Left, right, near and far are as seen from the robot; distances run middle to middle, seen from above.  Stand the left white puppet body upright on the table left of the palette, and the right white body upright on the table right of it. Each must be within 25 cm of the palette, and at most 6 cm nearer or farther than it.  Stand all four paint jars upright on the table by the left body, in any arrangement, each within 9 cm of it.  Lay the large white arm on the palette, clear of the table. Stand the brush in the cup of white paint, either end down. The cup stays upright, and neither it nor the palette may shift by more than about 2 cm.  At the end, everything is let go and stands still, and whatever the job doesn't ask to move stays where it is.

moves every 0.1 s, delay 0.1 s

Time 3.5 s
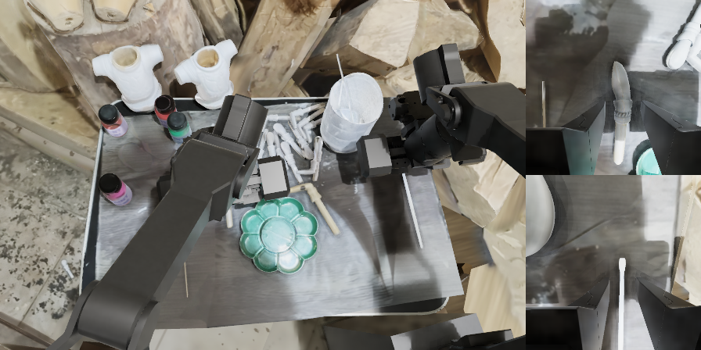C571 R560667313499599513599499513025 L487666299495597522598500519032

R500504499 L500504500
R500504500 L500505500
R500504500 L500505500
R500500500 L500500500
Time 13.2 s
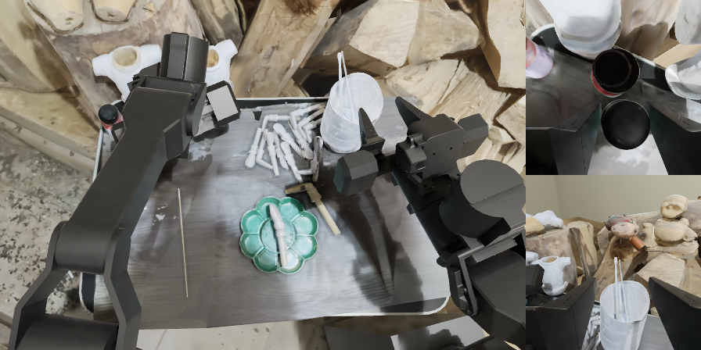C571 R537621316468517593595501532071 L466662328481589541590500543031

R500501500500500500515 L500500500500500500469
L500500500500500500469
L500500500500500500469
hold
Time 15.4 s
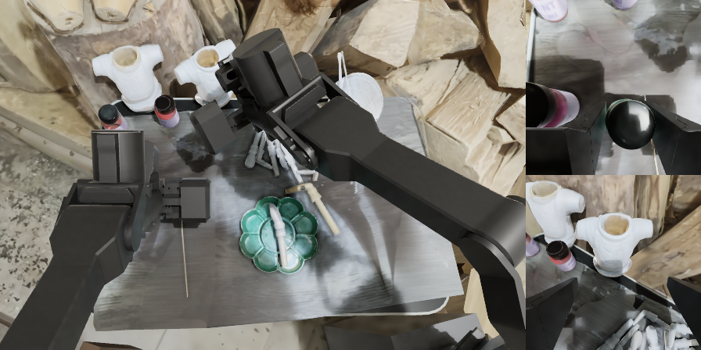C571 R487642333460569560583500555085 L460662298499589545600501500031

R496501501
hold
hold
R496507505
R492514511
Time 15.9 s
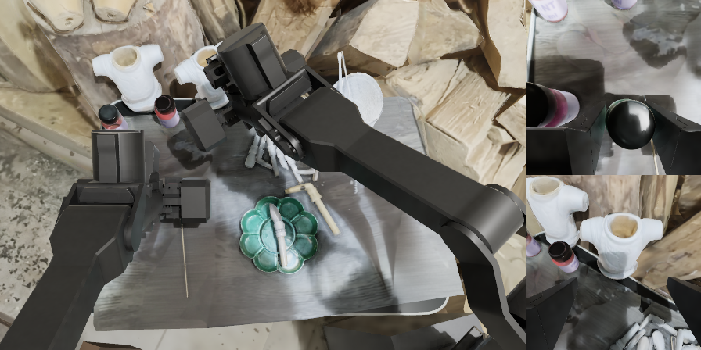C571 R486644334460570559583500555085 L460662298499589546600501500031

R487524519
R483529524
R485526522
R488520517
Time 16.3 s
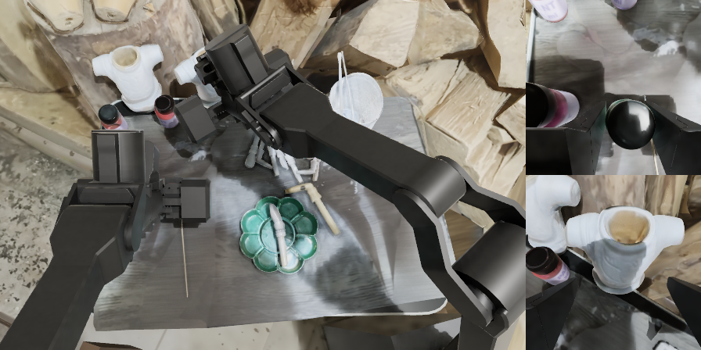C571 R481654342461570559583500555085 L460662298499589546600501500031

R491514512
R492511510
R496506505
R499501501
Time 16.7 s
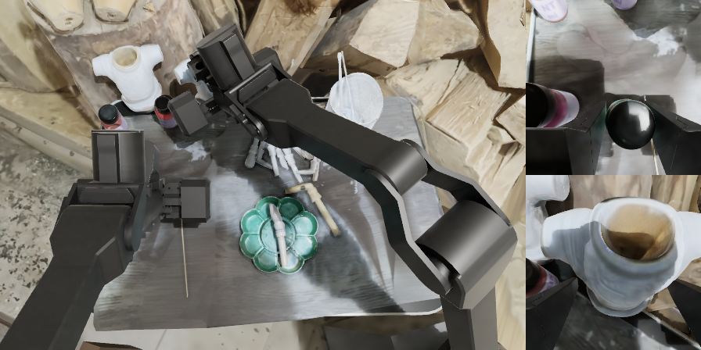C571 R478658346461570559583500555085 L460662298499589546600501500031

hold
hold
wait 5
R500500501500500500460 L500500500500500500516
R500500501500500500460 L500500500500500500516
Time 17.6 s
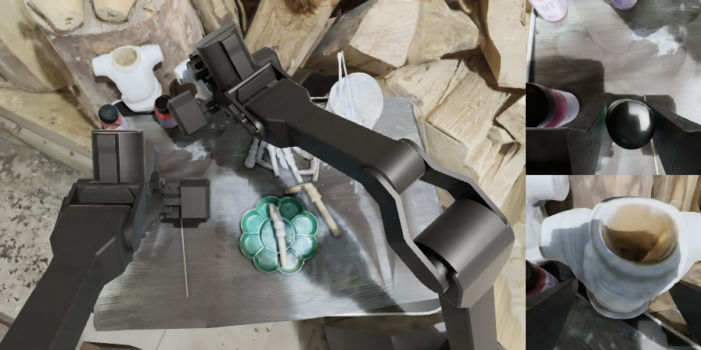C571 R478658346461570559583500555071 L460662298499589546600501500031

R499500500500500501460 L500500499500500500516
R500501500500500500460
R500500500500500500460
R500500500500500500460
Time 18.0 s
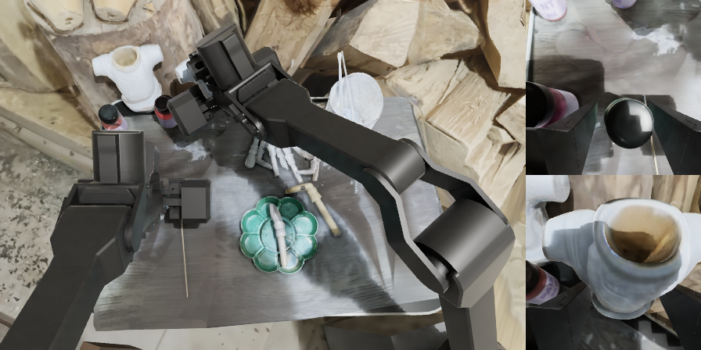C571 R478658346461570559583500555055 L460662298499589545600501500047

hold
hold
R502489497 L500490499
R504477495 L499480497
R513465487 L500462494
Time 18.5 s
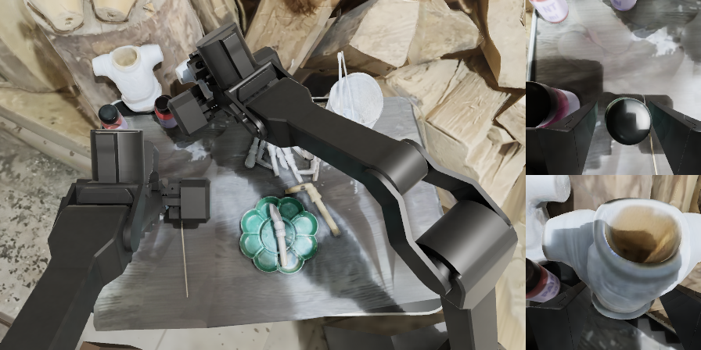C571 R479653344461571559583500555055 L460656297499589546600501500047

R521458479 L500450491
R534470469 L493444488499504500500
R544483464500502500490 L486445486498507500500
R548497461 L472460484498515501500
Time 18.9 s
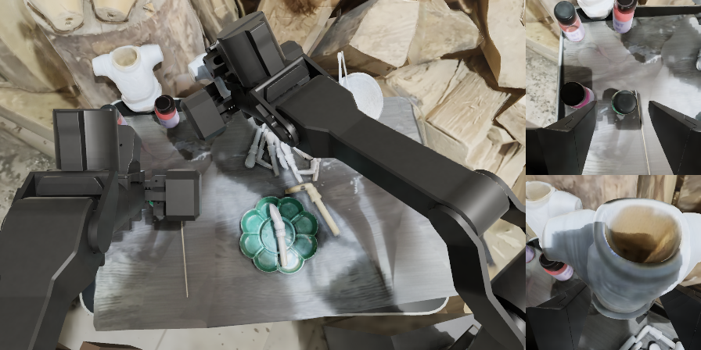C571 R493642331461570560584500554055 L455635293502590544600501494047

R548502460500502500490 L462474483498520501500
R548505460500503500490 L455495484499523501500
R548505461500503500490 L454509486501523500500
R549505461500504500490 L466530492502518500500
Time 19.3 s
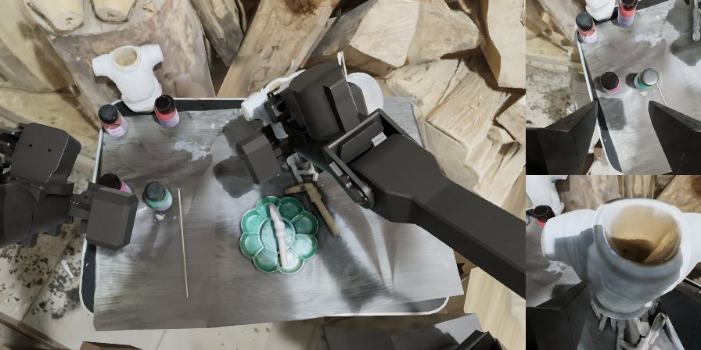C571 R513643315464570561586500551055 L438634287514590541593502464047

R550505460500504500490 L478543497502512500500
R550506460500505499490 L492540501500505499500
R549506461500506500490 L497531502
R543516465500506500490 L501516502
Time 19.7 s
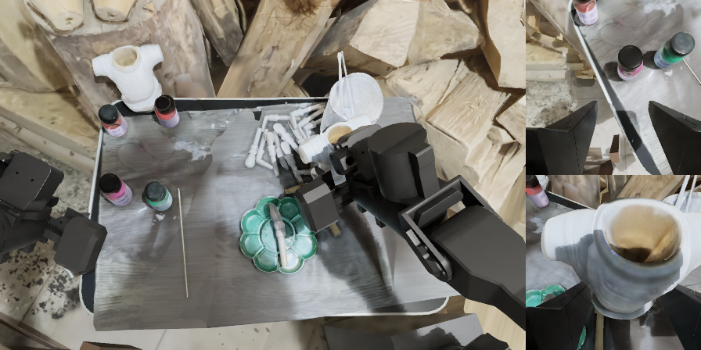C571 R533646300468570564590500544055 L434648287518590541590502457047

R539524469500507500490 L500506501
R524528481500504500490
R512526492
R503520498
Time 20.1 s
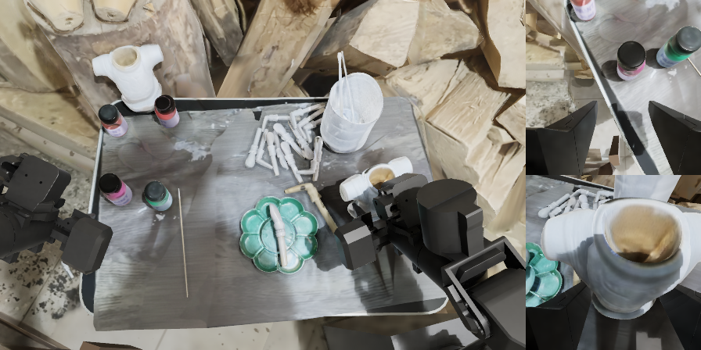C571 R541656293471570565592501540055 L434649287518590541590502457047

R501517500
R500509501
R500503500
R501502499
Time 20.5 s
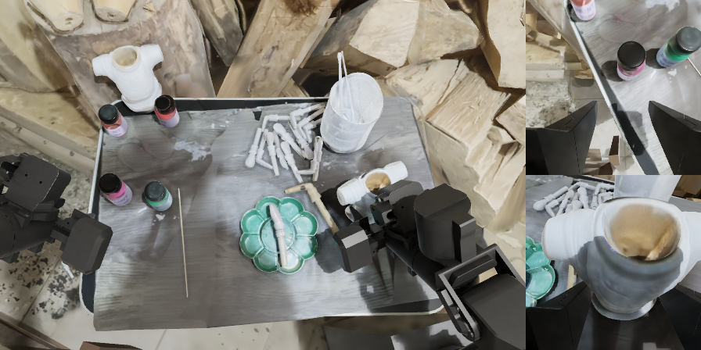C571 R541658293470569566591501541055 L434649287518590541590502457047

R501502499
R501503498
R501502499
R501502499
R501502499
R501502499499501499523 L500500500500500500508
R500502499499501499522 L500500500500500500508
R501501499499501499521 L500500500500500500506
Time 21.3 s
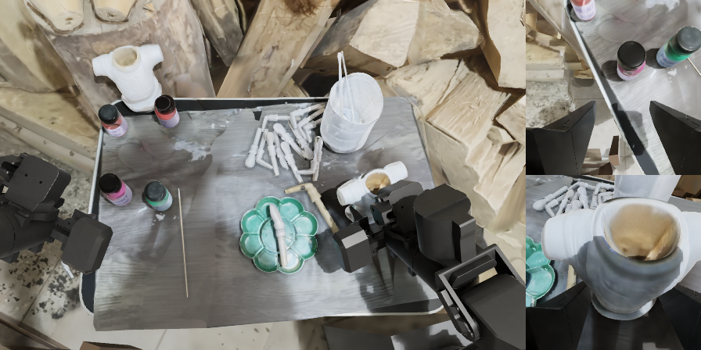C571 R542660293472571565592500540075 L434649287518590541590502457055

hold
R500498501
hold
hold
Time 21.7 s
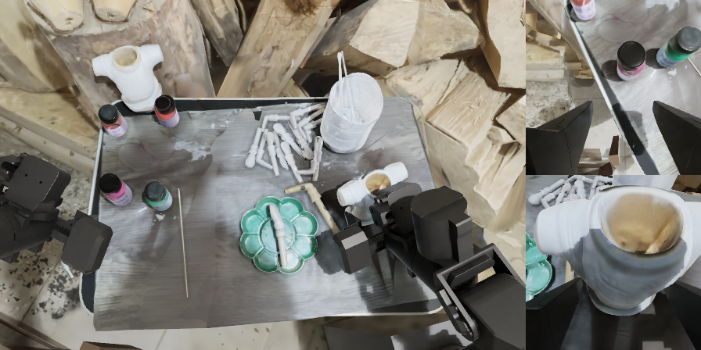C571 R542659293472571565592500540077 L434649287518590541590502457055

hold
R502493494 L508508510500504500500
R506486487 L515516520501509500500
R510474478 L521524527501511500500
R513466472 L521527529500511500500
R514458468 L517523522500507500500
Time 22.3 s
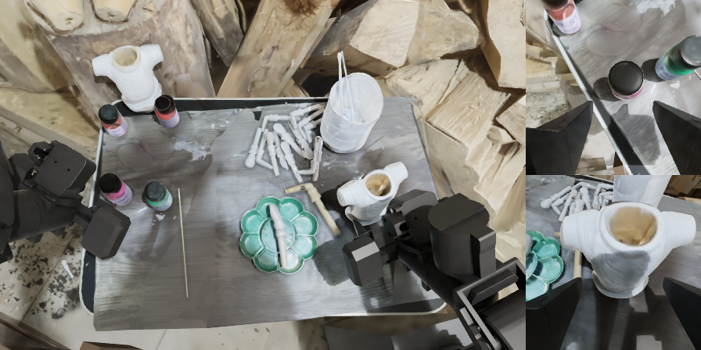C571 R545647284472571565592500540077 L442659297523590538583502445055

R514455468 L510517515500503500500
R511463476 L504508507
R508474484 L502503502
R504487493
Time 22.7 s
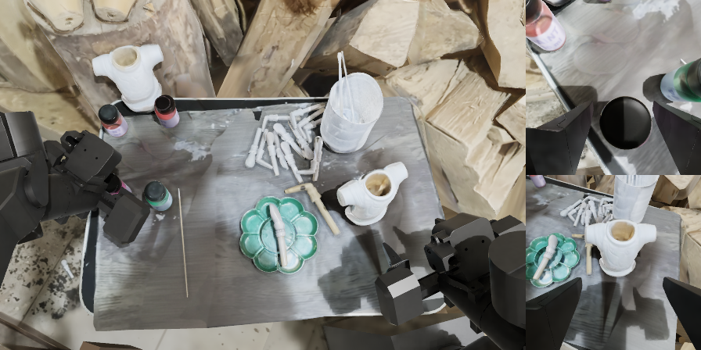C571 R549634275472570566592500540077 L444662300524590537582501443055

R501495497
hold
hold
hold
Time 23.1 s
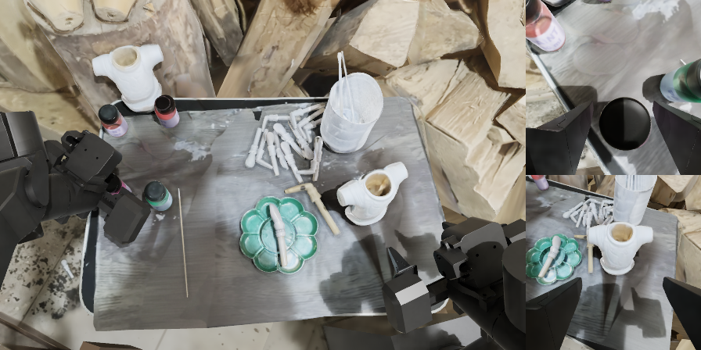C571 R549633275471570565592500540077 L444662300524590537582502443055

hold
L500500499500500500460
L500500500500500500460
L500500500500500500460
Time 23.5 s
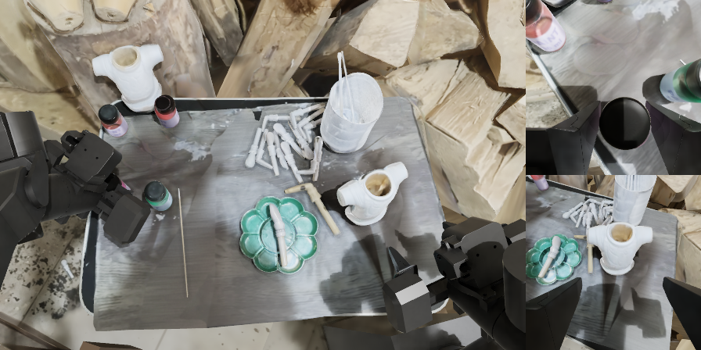C571 R549633275472570566592500540077 L444662300524590538582502443031

L500500500500500500469
L500500500500500500469
L500500500500500500469
L500489499
L500479498500498500490
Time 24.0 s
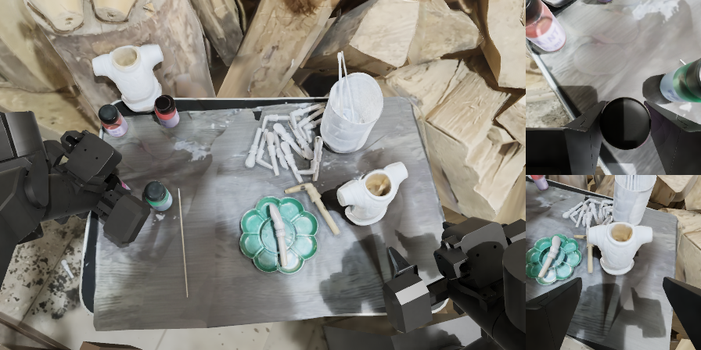C571 R549633275472570565592500540077 L444660300524590537583502444031

L501476495500488500490
L502478492500479500490
L503487486500468499490
L503494482501462499490
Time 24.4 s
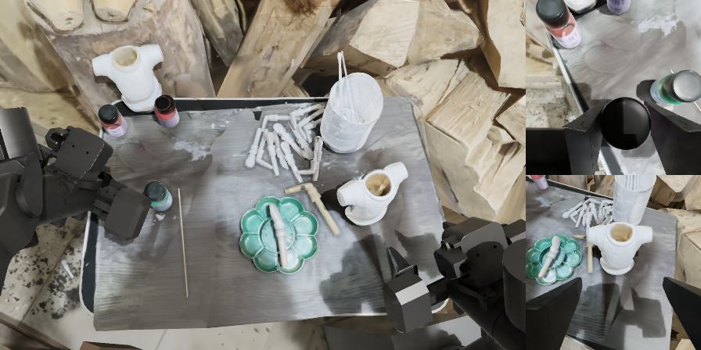C571 R549633275472570566592500540077 L445652296510589544597502474031

L503504483501463499490
L502510486500467499490
L501516491500479499490
L500519495500488500490
